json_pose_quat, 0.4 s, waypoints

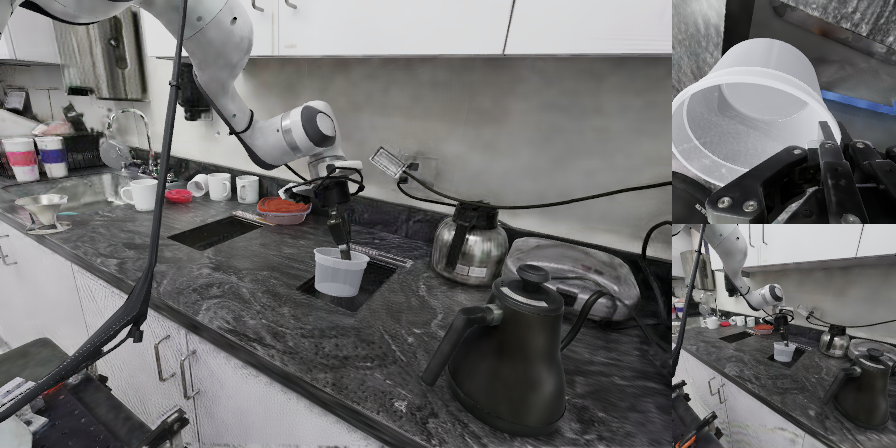R 600 -176 51, -19 -42 -89, 90 28 -32, 5. Camera 2 -500 379, 80 48 -35, 53 -85 6
{"arm": {"position": [0.600, -0.176, 0.051], "rotation": [0.043, 0.552, 0.799, -0.232], "gripper": 0.005}}

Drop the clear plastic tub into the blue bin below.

{"arm": {"position": [0.613, -0.180, 0.032], "rotation": [0.057, 0.563, 0.790, -0.237], "gripper": 0.044}}
